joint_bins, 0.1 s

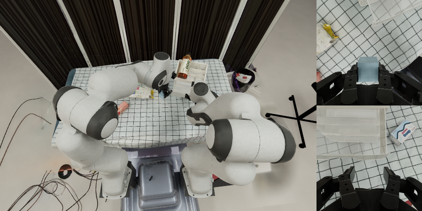R joints 2 -22 -10 -169 -43 169 4, 408 -261 192, 40 -12 -91, -28 -96 0, 53. L joints -6 -1 -28 -130 0 131 -41, 429 -48 236, 2 -1 -100, -62 -79 0, 30. Camera -192 -31 1112, 52 1 -85, -1 -100 -2

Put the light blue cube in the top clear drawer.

133 124 120 130 135 119 117 161 127 132 127 133 130 127 119 1
